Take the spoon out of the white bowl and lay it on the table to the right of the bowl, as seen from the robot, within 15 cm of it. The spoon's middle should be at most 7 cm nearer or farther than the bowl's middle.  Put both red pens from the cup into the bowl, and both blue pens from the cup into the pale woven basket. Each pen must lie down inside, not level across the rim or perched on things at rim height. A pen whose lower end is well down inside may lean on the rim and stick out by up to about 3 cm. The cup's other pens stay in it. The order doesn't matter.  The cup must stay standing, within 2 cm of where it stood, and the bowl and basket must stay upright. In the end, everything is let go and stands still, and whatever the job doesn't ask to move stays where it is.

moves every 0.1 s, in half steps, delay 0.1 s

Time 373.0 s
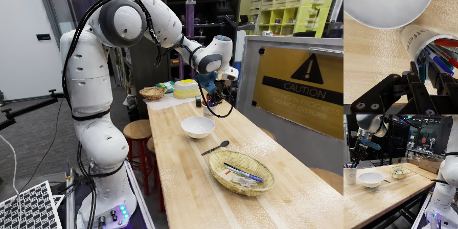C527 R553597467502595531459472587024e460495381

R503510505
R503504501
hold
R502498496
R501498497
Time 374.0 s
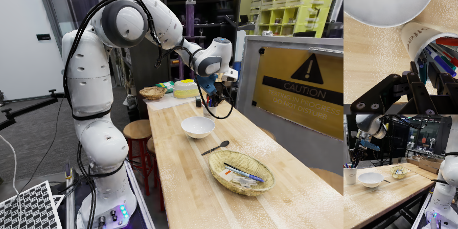C527 R553598468504595532459472587023e461495381

R499498498500500500479
R499498498500500500488
R499498498500500500493
R499498498500500500493
R499498498500500500493
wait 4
R498484494
R498470489
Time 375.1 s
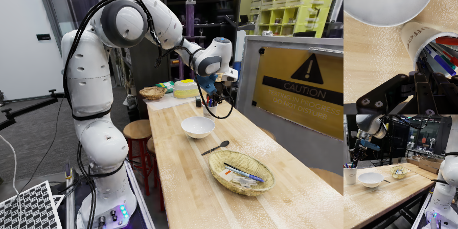C527 R553598468504595532459472587008e461495381

R496440479
R493416467
R493430471
R496454479
R499482487
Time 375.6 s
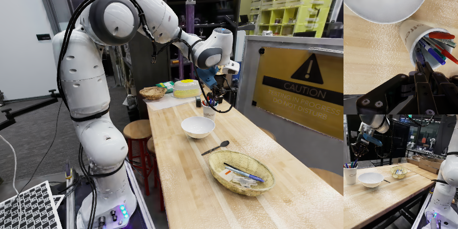C527 R553589466505594534459471587008e457493377

R500500493495498503493
R503508493493500504493
R503506493495500503493
R507504496
R509502499
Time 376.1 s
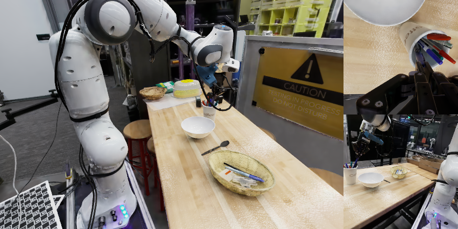C527 R552586464503594533459471587008e455493376

R507502503
R506500506
R503500505
R500500504
hold
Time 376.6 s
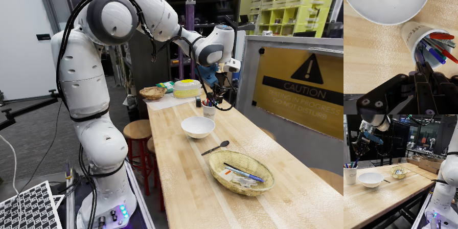C527 R553586464503595532459472587008e456493377

hold
hold
hold
hold
R498460489
R497420481
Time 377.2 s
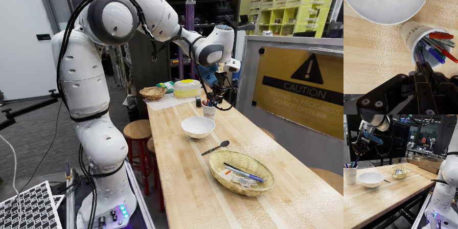C527 R553586464503595532460472587008e456493377

R496378476
R496350472
R499372453499500503493
R503404434498500508493
R509440425499502513493
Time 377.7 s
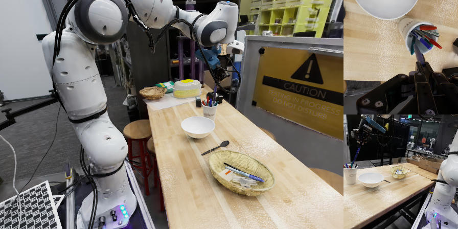C527 R553566459502595532460472587008e452492373

R514474418497502518493
R514494415500500522493
R515506412502498525493
R512506445505496518493
R512512449505498523493
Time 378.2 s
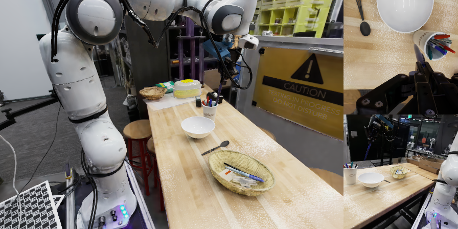C527 R555561441492596528467471590008e453492370

R512514449505498526493
R515518438506498532493
R521522429507498533493
R524524427508500535493
R525524436507500533493
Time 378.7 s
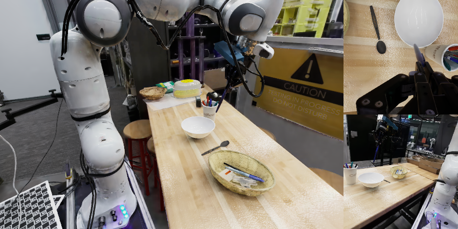C527 R556565426476594526476469592008e460493371

R526526440508500535493
R526528440508500535493
R526526448509500532493
R527530447509500532493
R528532444508502535493
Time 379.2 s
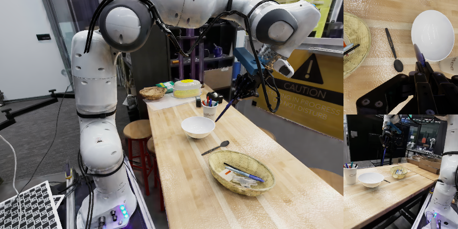C527 R558570411458587525486467593008e471498373

R529532448509502532493
R531538444511502531493
R533542443511502531493
R531542444511502531493
R533548443511502531493
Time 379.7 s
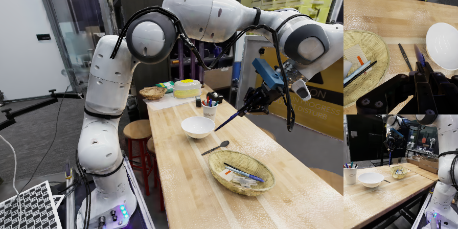C527 R560577398440576525497467594008e486506374

R533554443511502528493
R534558442511502528493
R531544463513502520493
R531548466514502517493
R529554464513502516493
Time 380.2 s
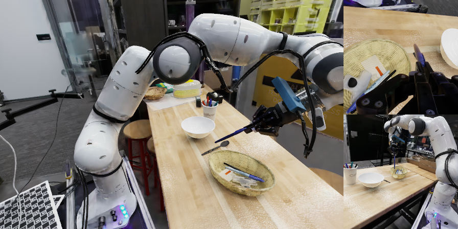C527 R562588384426561526508469595008e502521371

R528562458511502517493
R525550469512502511493
R526558474514500507493
R525558479516500502493
R522556483514500500493
